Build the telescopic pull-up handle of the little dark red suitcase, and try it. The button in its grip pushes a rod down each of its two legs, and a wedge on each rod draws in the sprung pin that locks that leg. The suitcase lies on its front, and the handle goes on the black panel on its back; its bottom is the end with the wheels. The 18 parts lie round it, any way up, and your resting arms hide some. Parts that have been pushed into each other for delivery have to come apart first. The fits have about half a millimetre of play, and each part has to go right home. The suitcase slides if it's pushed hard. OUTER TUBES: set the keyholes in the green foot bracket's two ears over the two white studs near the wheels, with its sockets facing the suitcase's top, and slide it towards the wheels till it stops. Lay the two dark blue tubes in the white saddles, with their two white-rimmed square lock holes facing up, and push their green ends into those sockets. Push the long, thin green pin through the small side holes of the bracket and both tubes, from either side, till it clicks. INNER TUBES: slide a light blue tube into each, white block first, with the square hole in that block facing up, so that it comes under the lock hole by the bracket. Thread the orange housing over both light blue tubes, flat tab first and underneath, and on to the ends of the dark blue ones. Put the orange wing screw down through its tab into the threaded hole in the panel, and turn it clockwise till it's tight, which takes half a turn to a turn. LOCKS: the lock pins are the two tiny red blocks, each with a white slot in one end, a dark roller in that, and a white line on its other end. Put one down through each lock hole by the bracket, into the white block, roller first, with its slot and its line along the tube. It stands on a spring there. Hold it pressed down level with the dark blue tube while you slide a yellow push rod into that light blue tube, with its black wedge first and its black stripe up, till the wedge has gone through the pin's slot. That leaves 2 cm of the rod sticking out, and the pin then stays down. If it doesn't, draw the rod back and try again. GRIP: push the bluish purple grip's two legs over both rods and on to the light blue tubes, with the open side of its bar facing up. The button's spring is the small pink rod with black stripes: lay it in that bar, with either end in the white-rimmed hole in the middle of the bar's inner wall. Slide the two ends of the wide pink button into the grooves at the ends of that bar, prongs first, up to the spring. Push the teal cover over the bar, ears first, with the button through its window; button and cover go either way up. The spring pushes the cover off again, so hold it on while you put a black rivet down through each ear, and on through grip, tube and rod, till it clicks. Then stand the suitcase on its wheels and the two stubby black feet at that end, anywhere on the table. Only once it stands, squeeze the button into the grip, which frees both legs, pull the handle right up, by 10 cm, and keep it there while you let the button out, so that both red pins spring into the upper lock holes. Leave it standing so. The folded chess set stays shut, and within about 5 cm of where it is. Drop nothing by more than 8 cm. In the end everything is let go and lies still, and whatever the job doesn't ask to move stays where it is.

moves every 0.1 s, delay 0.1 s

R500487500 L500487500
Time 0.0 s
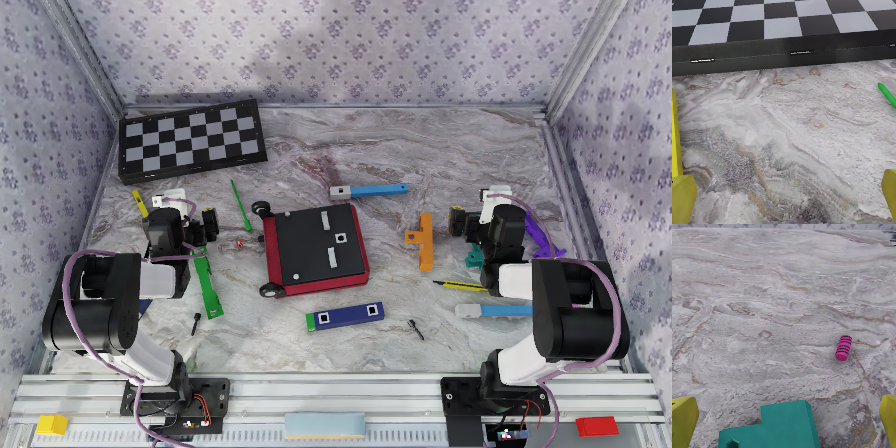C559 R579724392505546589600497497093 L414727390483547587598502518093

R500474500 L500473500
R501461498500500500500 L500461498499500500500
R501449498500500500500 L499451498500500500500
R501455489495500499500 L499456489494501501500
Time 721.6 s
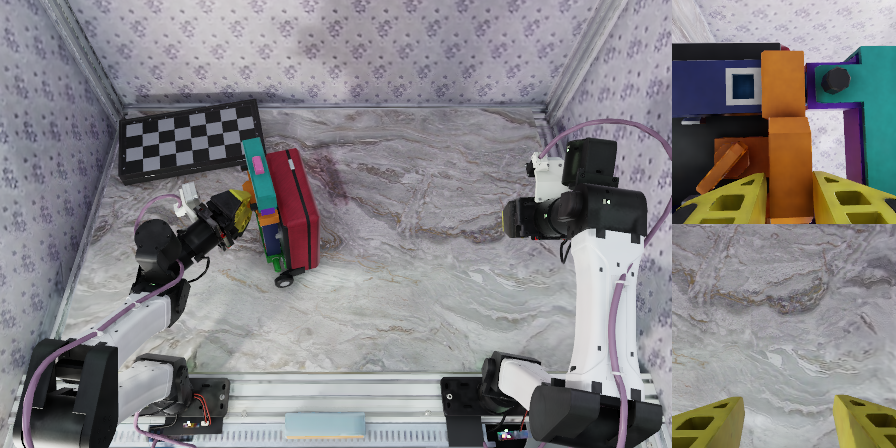C559 R582679357498588547600500503045 L460685373569498572498400499020

L499506496
L499506496
L499506497
L501505497
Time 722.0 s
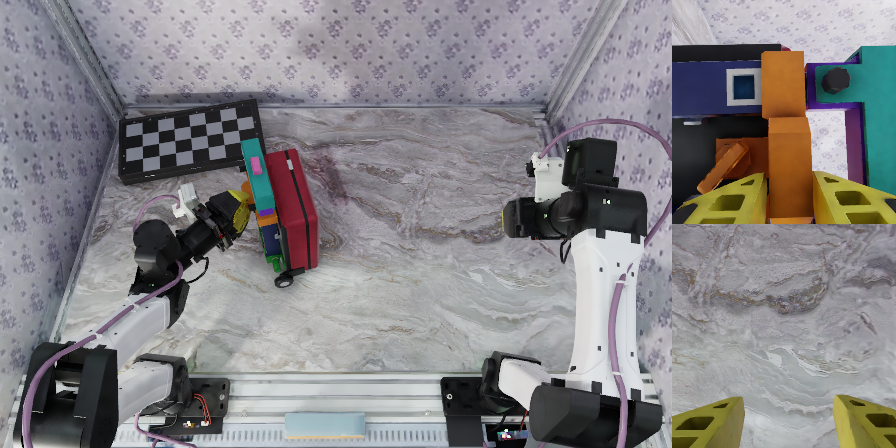C559 R582679357498588547600500503045 L459686373568499573499400500020

L501504498
L501504499
L502504499
L502504499
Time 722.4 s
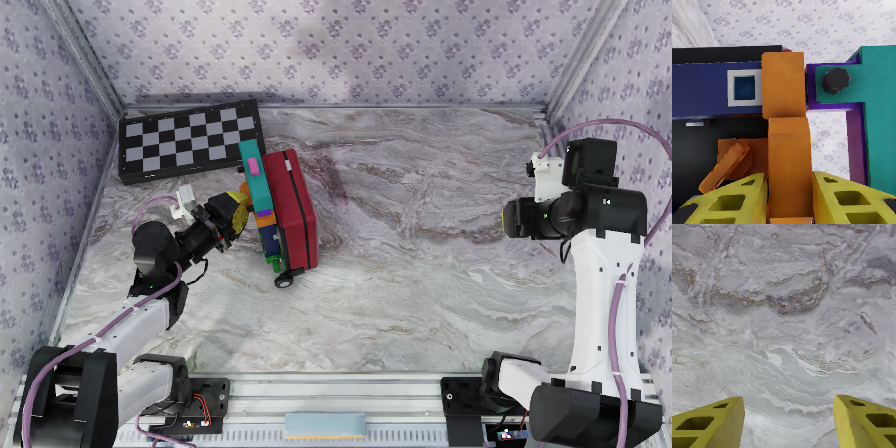C559 R582679357498588547600500503045 L458686373567499574500400499020

L502504499
L502503499
L502503499
L502503499
L502503499
L502503499
L502503499
L502503499
L502502499
L502502499499501500514
L502502499499501500510
L502501499499501500507
L501495500
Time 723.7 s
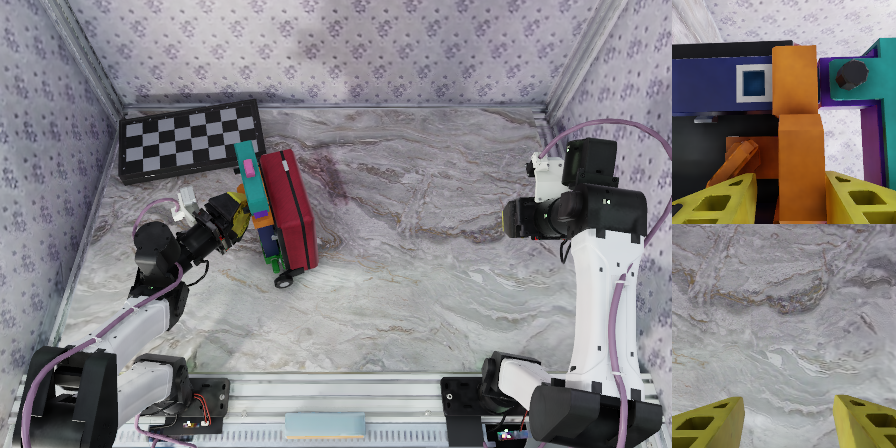C559 R582679357498588547600500503045 L459688373567501574501400501030

L500495500
L500495500
L495495495
L490496489
L487494485501502499528
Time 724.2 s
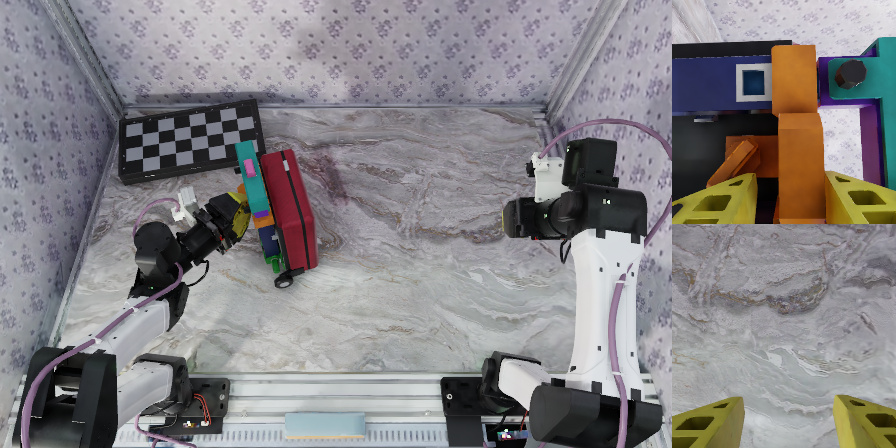C559 R582679357498588547600500503045 L458688372568502574501400501030

L484493484501502499528
L488483488502507499515
L493471492503512499500
L496459496504518499500
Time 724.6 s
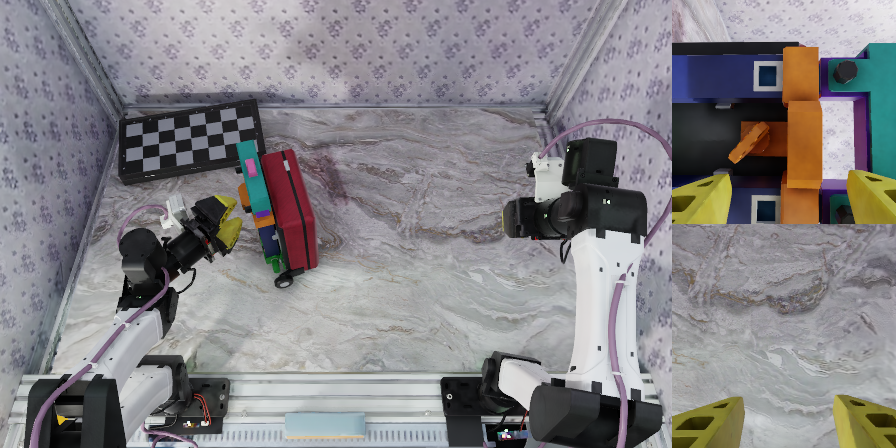C559 R582679357498588547600500503045 L453689368569504573501400505057

L498445499506522499500
L500446499506522499500
L503453496505521500500
L510467497503516500500
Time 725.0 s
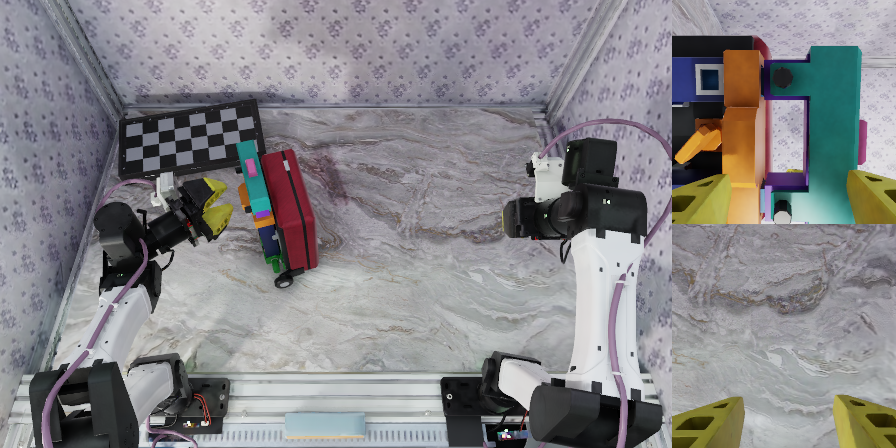C559 R582679357498588547600500503045 L452676369581502558500400504057

L514475501503511500500
L516482504503506500500
L516484507504503500500
L509483507506501500500
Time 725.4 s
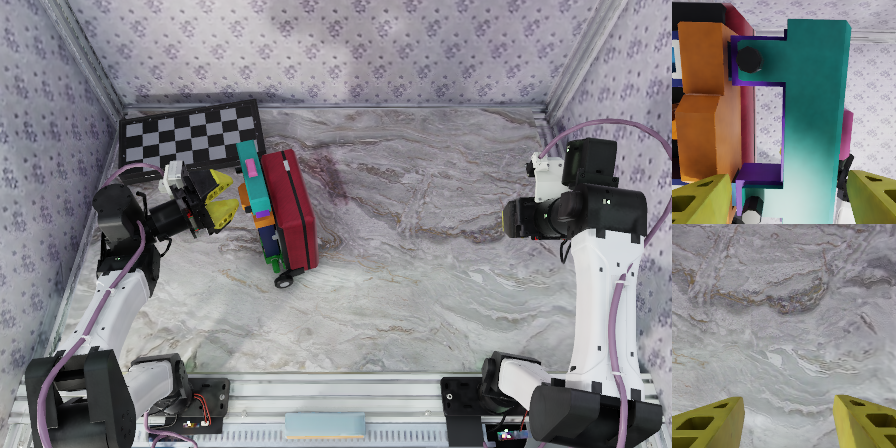C559 R582679357498588547600500503045 L456674369587503550500400507057

L502482508507498500500
L498482508507497500500
L498482507507497500500
L498482507507497500500
L498482507507497500500
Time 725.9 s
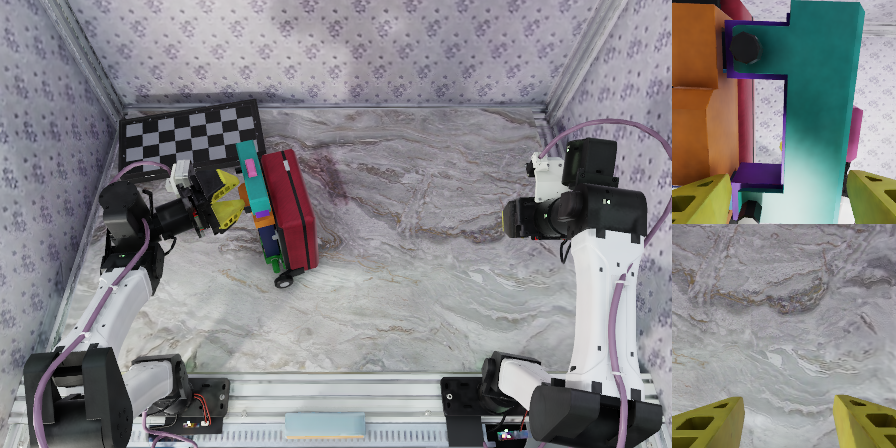C559 R582679357498588547600500503045 L458674369588504548500400507057

L498484506507498500500
L499486504506499500500
L499491502504500500500
L500495500
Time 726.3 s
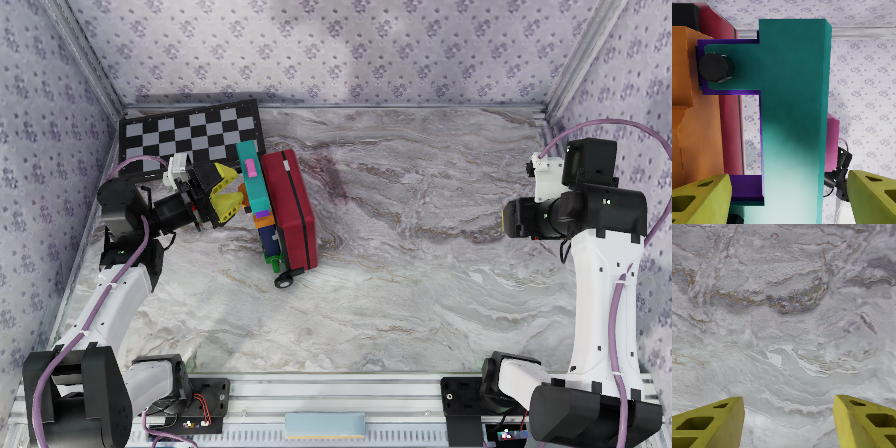C559 R582679357498588547600500503045 L457671371587502550500400503057

L500498500
hold
hold
hold
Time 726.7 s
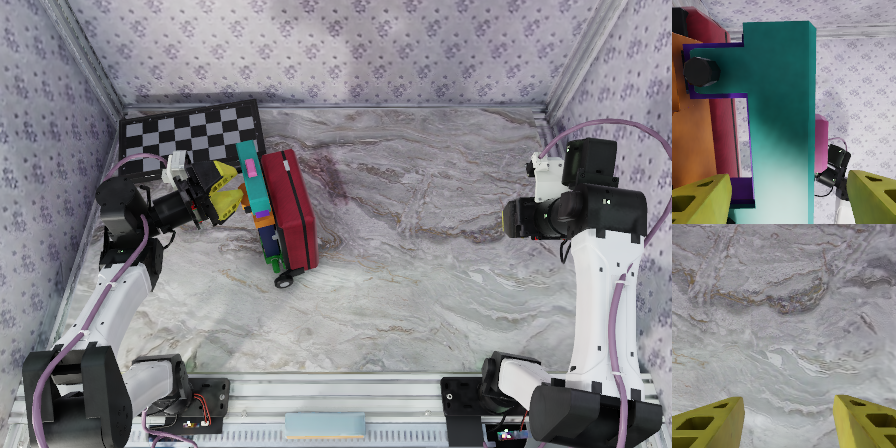C559 R582679357498588547600500503045 L457670371587501550500400501057

L503499501500499500500
L506498502
L508497504
L509497505500498501500
L508499507
L509502508499497501500
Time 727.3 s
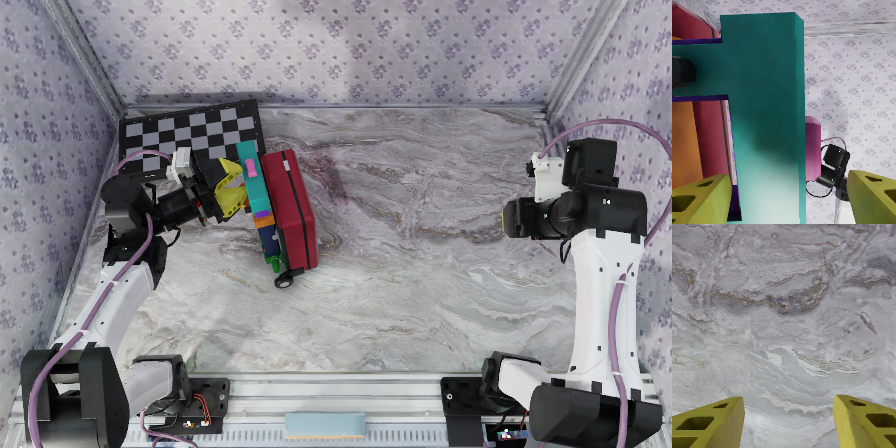C559 R582679357498588547600500503045 L460668372587500550500400499057

L510505509498497501500
L511505510
L509507508498498501488
L506509507498498501488
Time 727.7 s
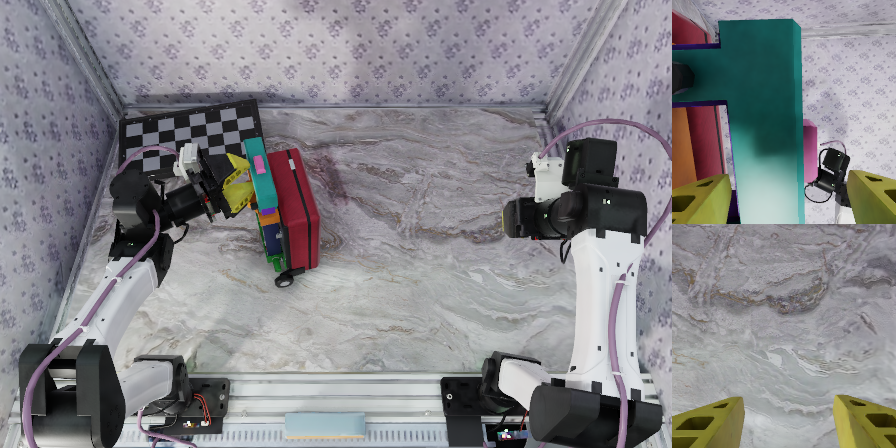C559 R582679357498588547600500503045 L463667374586500550500400499055

L502509506499498501486
L501508505500498501492
L500507504500498501479
L500504502501498501483
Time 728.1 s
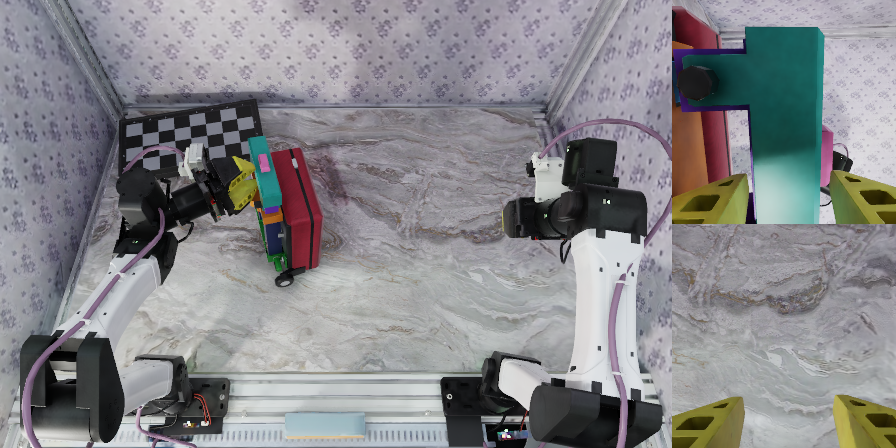C559 R582679357498588547600500503045 L464669375586501550500400502031

L500503501502498501491
L500503501502498501492
L499502501502498501494
L499501500503498501500
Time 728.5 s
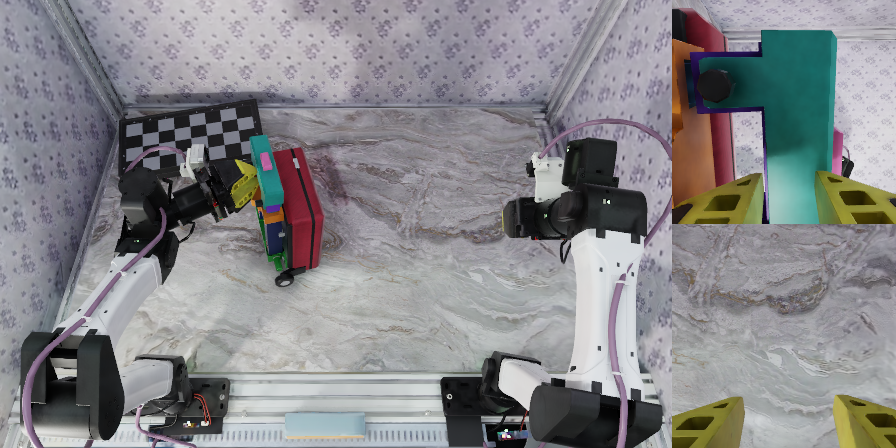C559 R582679357498588547600500503045 L465670375586502551500400503023

L499501500502498501500
hold
hold
hold
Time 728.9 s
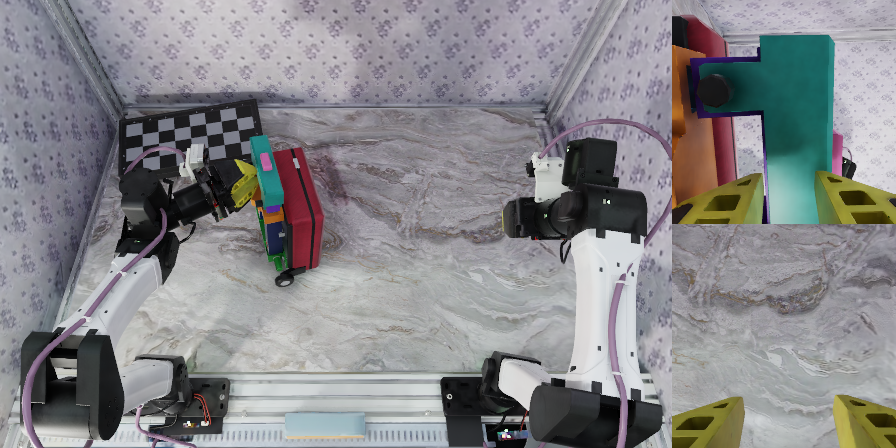C559 R582679357498588547600500503045 L464670376585502552501400501023

hold
hold
hold
hold
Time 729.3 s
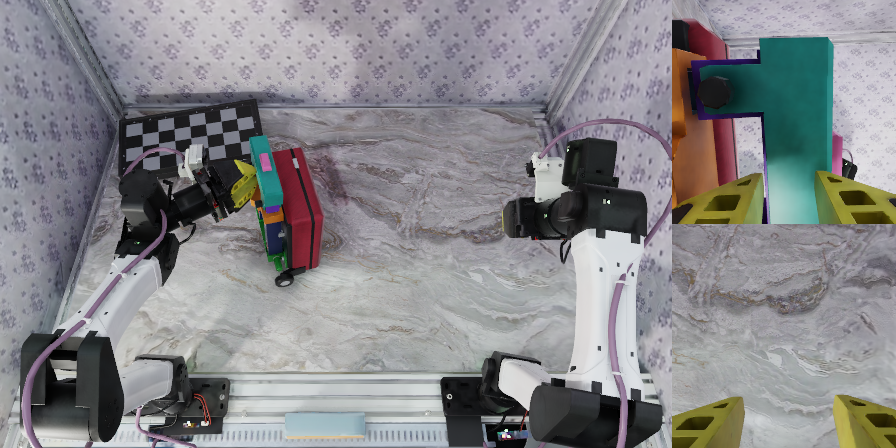C559 R582679357498588547600500503045 L464670376585502553501400501023

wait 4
L498500498
L495500496
L492500495
L492500494
L491499493
L492498493
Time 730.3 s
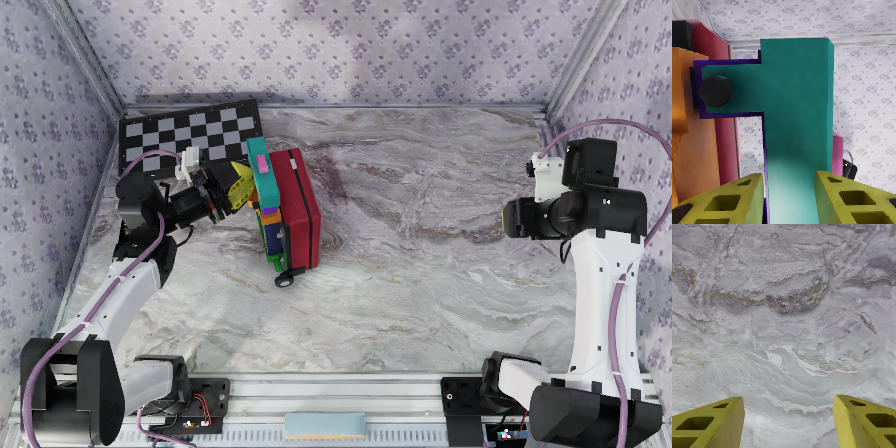C559 R582679357498588547600500503045 L463671375584502554501400501023

L492498492
L493497492
L494496491501503500500
L494496491501503500500
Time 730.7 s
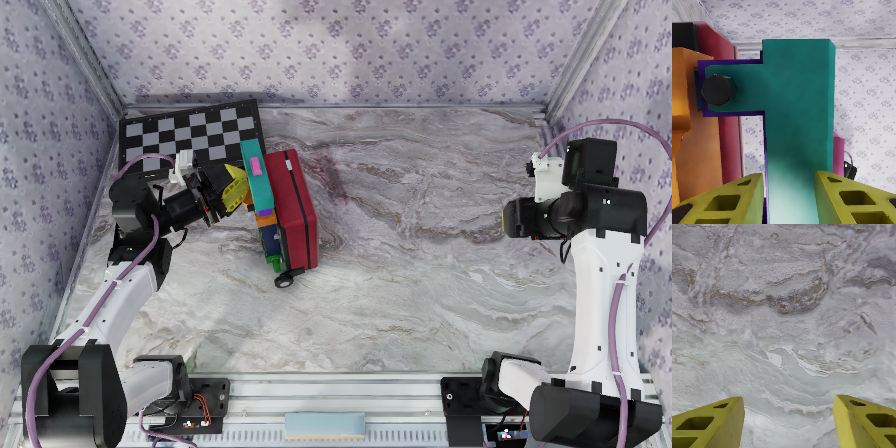C559 R582679357498588547600500503045 L460672374583502555501400502023

L496494491501504500535
L497493491502504500535
L498494493501504500518
L496498496499503500500
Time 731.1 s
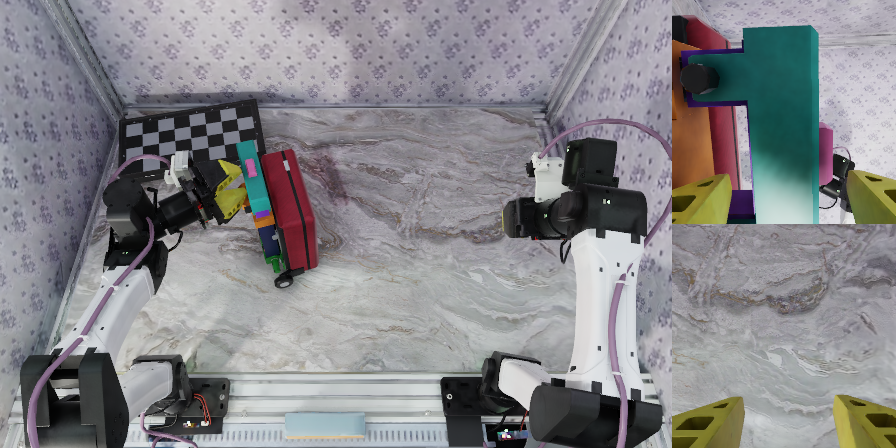C559 R582679357498588547600500503045 L459670372584501554501400499057

L495500497498503500500
L495499497
L496500498
L498500498
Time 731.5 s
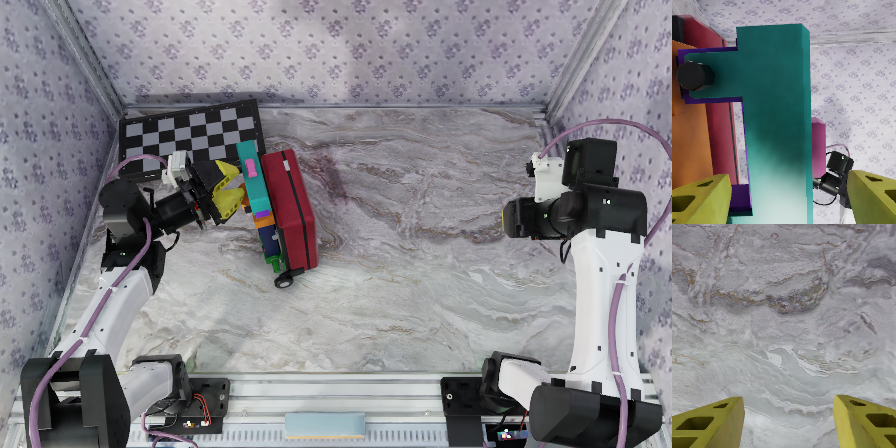C559 R582679357498588547600500503045 L458669372584501554501400499057

L498500499
L498500499
L498500499
hold
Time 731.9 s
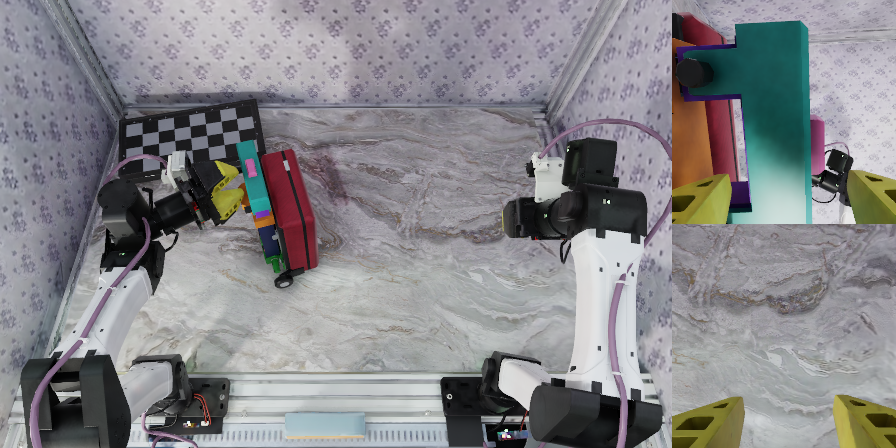C559 R582679357498588547600500503045 L458669371585501553501400499057

hold
hold
hold
hold
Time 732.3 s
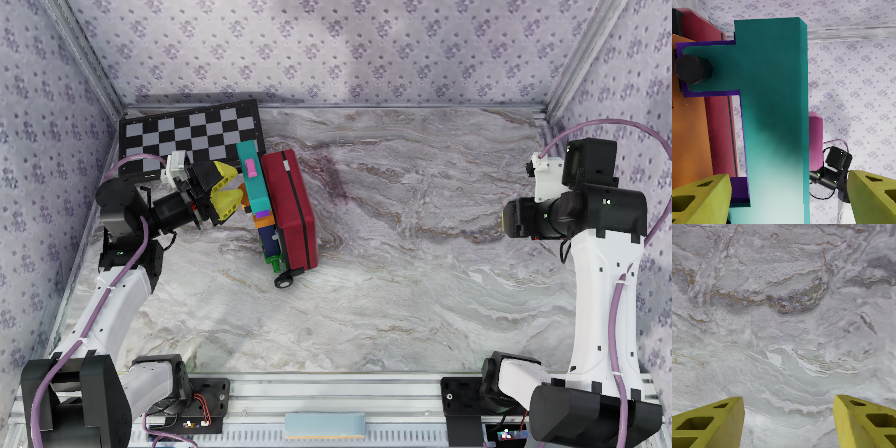C559 R582679357498588547600500503045 L458669371586501552501400500057

L500502501
L500501501
L500501501
hold
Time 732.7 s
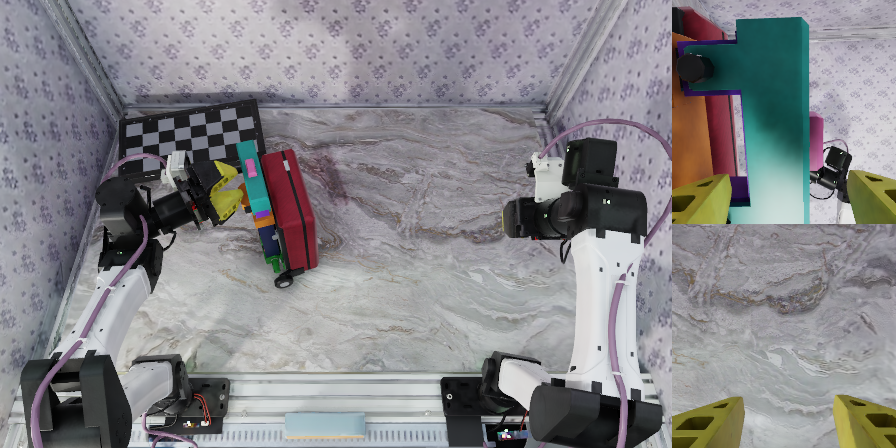C559 R582679357498588547600500503045 L458669371586501552501400501057

L502500502
L504500503499501499500
L505499504
L506499504
L507498504
L508498503
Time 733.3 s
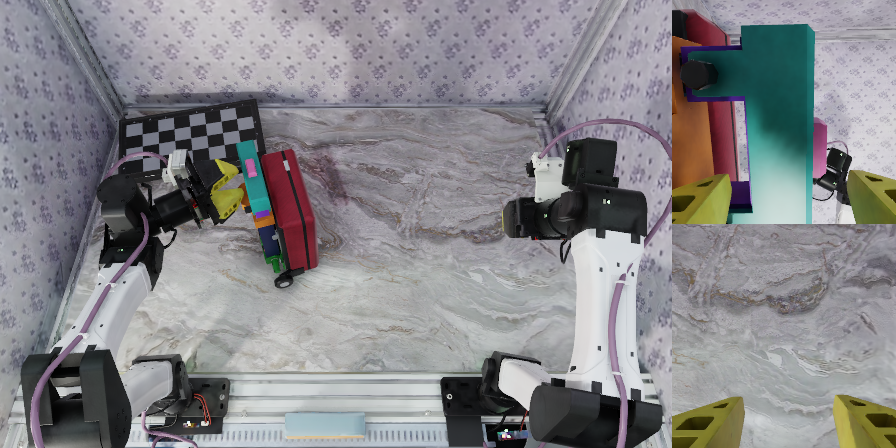C559 R582679357498588547600500503045 L458669372586502551501400502057

L508498505
L507498506
L505497506
L503497505
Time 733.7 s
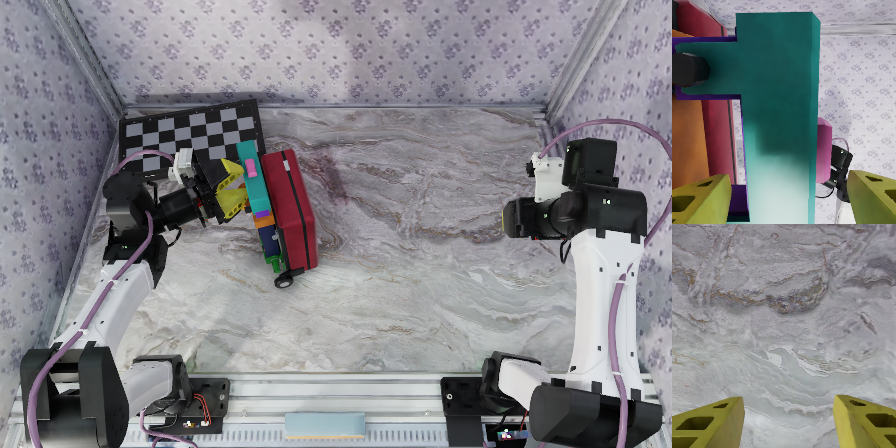C559 R582679357498588547600500503045 L460670372587502549501400503057

L502497504
L502497503
L502497503
L502497503
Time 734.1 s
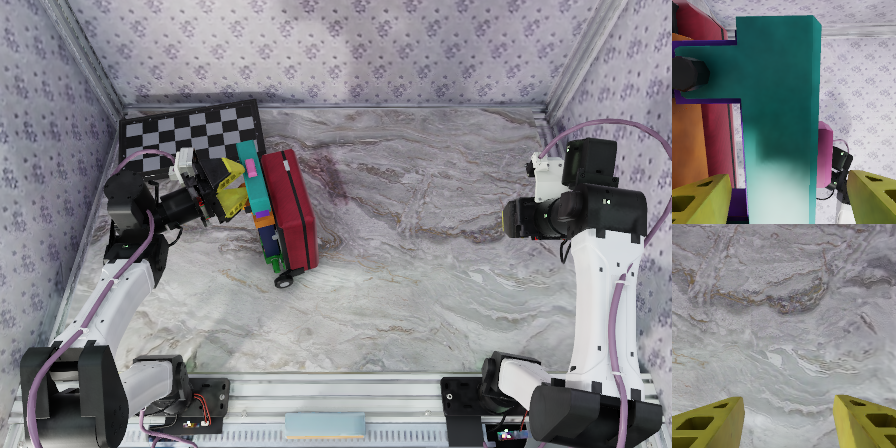C559 R582679357498588547600500503045 L460670372587502550501400503057

L501497503
L500497502
L500497501
hold
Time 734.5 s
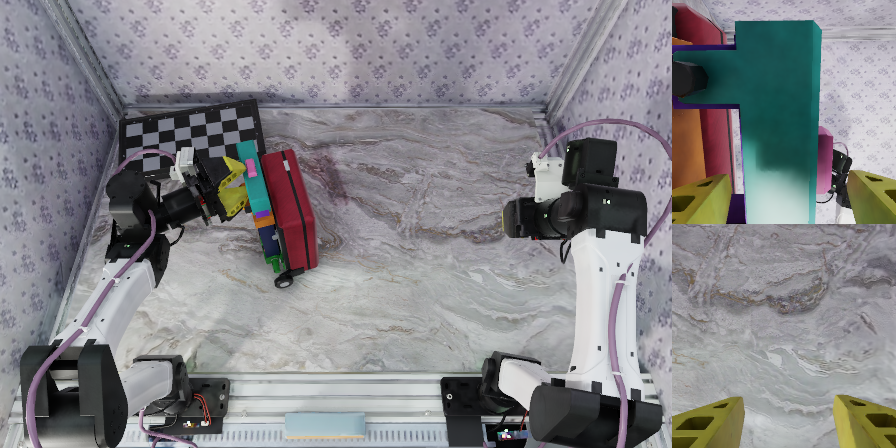C559 R582679357498588547600500503045 L461669373586502551501400502057

hold
hold
hold
hold
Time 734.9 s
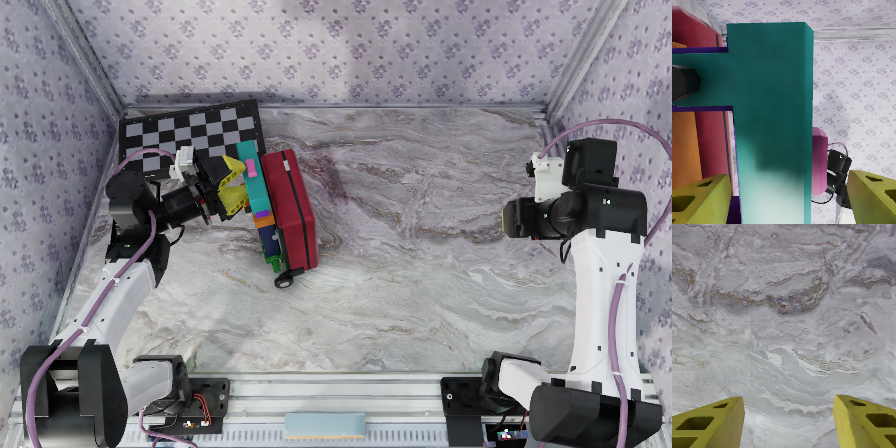C559 R582679357498588547600500503045 L461669373586501551501400501057

L500501500499501500493
L500501500499501500493
L500501500499501500495
hold
hold
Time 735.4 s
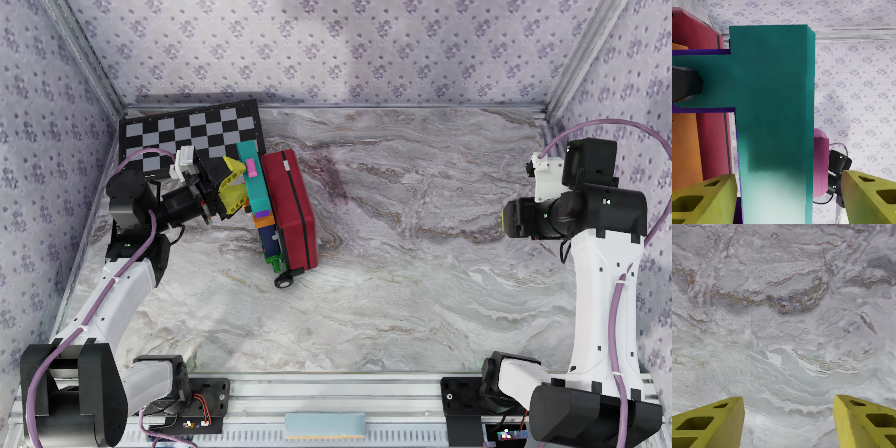C559 R582679357498588547600500503045 L461669374586501551501400502051

hold
L502500500
L503500501
L505500502
L506500502
L507500503
L506500504
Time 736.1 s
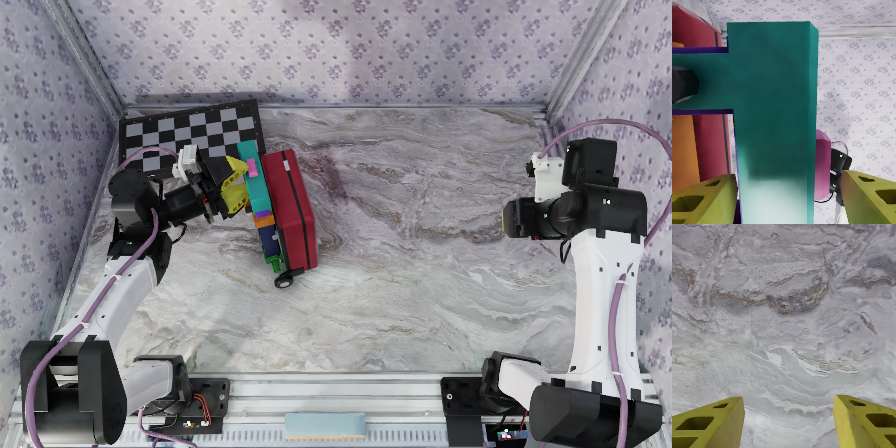C559 R582679357498588547600500503045 L462669374587502549501400502050

L504500504
L502500503
L500500502
L500500502
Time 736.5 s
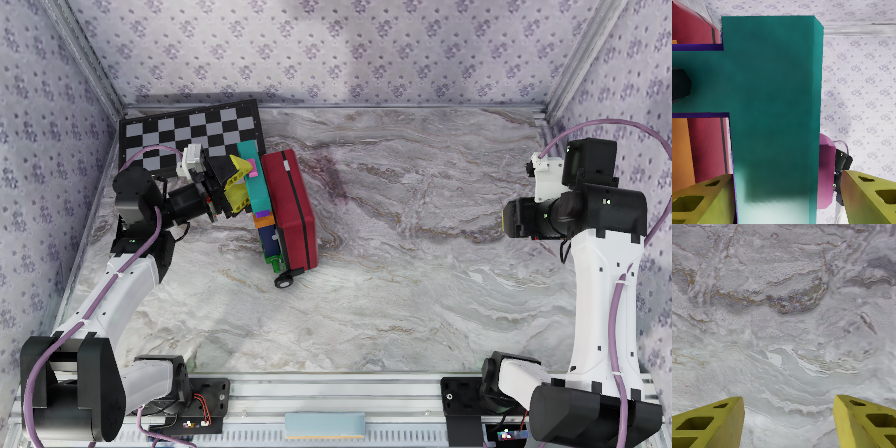C559 R582679357498588547600500503045 L463669374587502549501400503050

hold
hold
hold
hold
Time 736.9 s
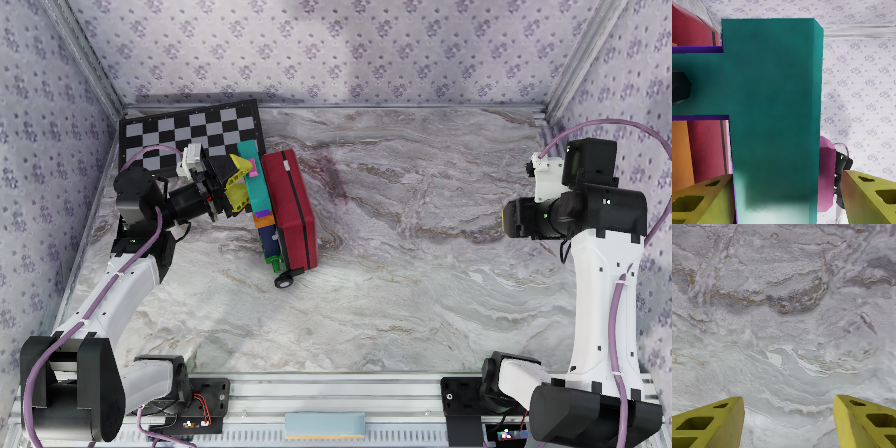C559 R582679357498588547600500503045 L464669375587502550501400503050

hold
L500502500501500500484
L500503500501500500484
L500502500501500500479
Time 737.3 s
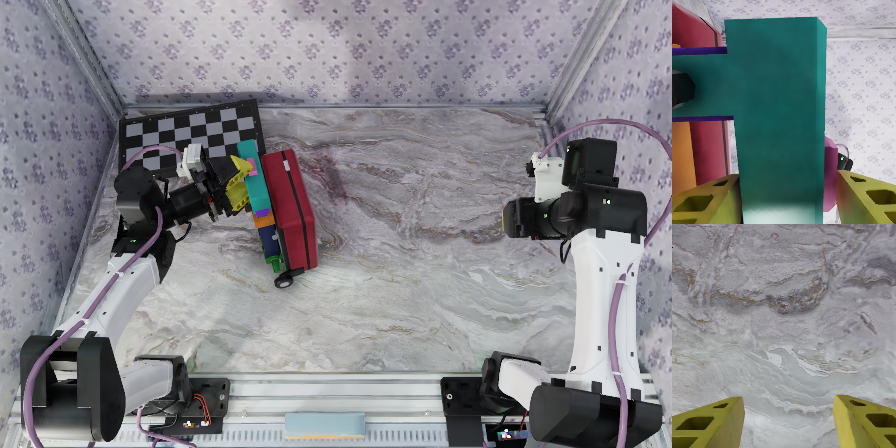C559 R582679357498588547600500503045 L464670375587502550501400504038

L499500499502499500484
L499500499502499500485
L499500499502499500485
L499500499502499500485
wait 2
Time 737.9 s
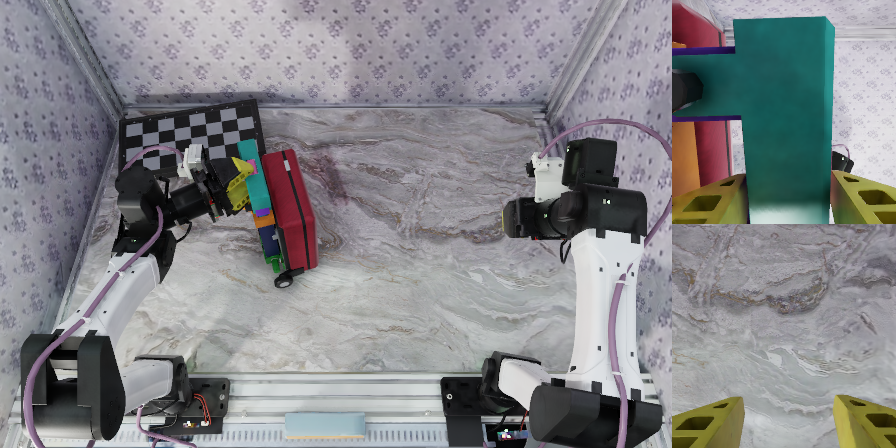C559 R582679357498588547600500503045 L464670375587502550501400504037

hold
hold
hold
L500491500
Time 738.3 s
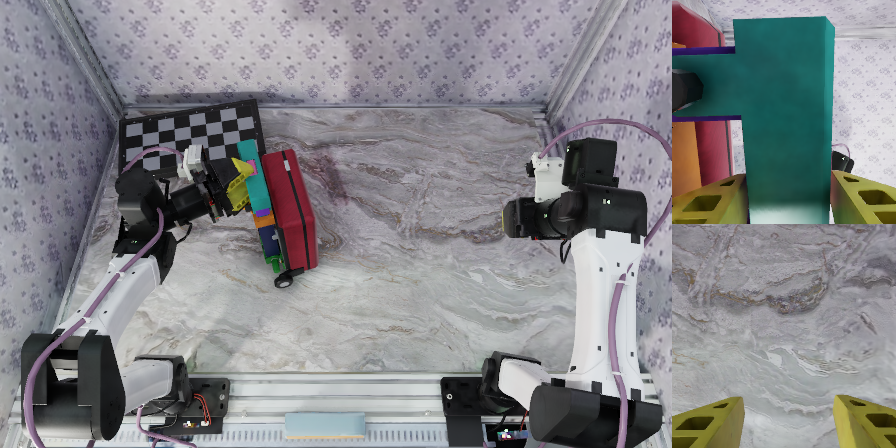C559 R582679357498588547600500503045 L464670375586502550501400503037

L500483500
L500477500
L500470500
L500471500
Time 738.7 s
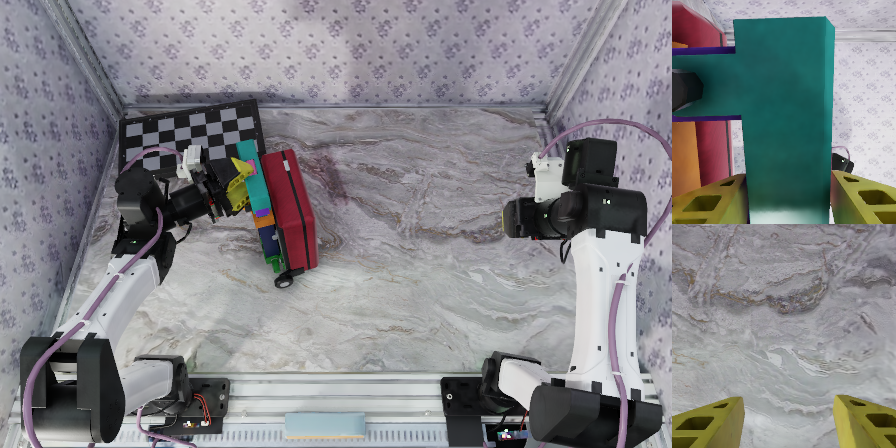C559 R582679357498588547600500503045 L463670375586503551501400505037

L500472499503501500490
L500474499503501499490
L500475499504501499490
L500475499504501499490
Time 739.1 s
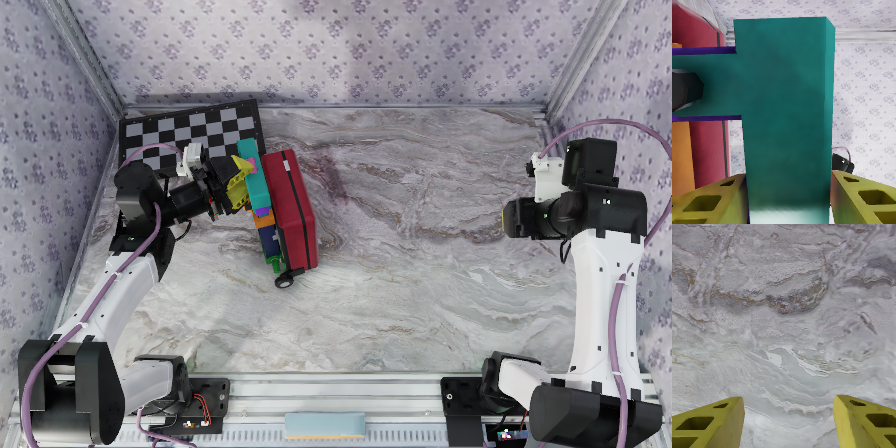C559 R582679357498588547600500503045 L464669375586504551502400506037

L500475499504501499490
L500477498504501499490
L501482497504501499490
L500490498503501499490
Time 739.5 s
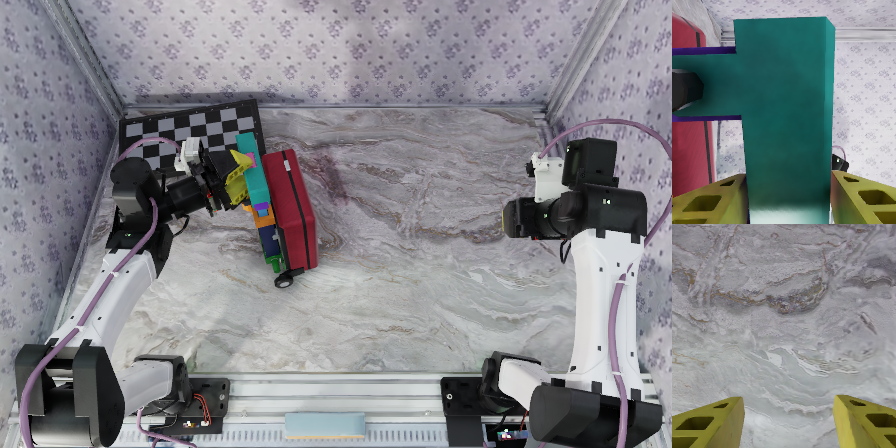C559 R582679357498588547600500503045 L464663375586503551501400504037

L500498499
hold
hold
hold
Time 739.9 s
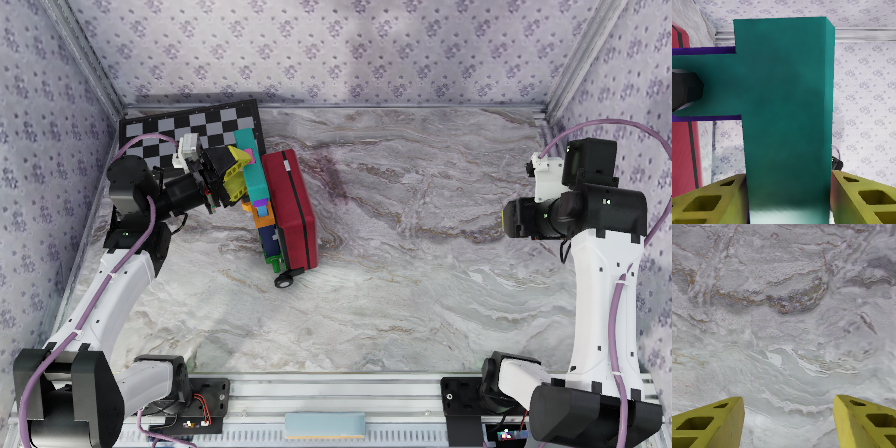C559 R582679357498588547600500503045 L464662375586502551500400503037

hold
hold
L501502500
L501503500
L501504500
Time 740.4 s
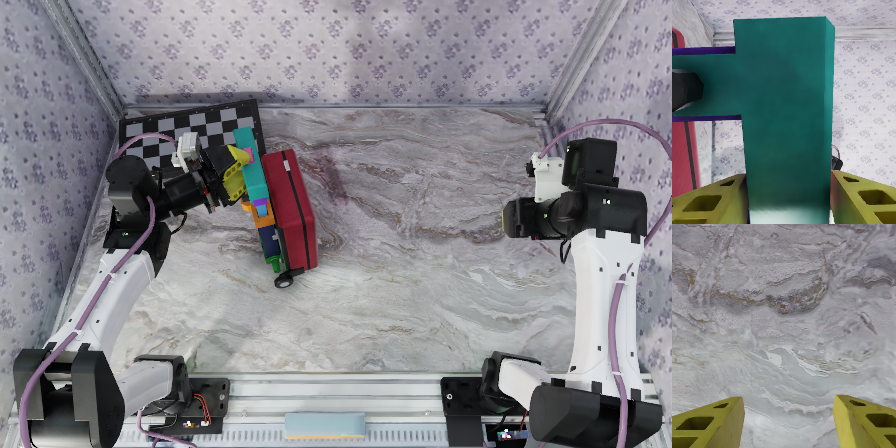C559 R582679357498588547600500503045 L464662375586501551500400502037

L501504500
L501504500
L501504501
L500494500
L500485500
L500475500
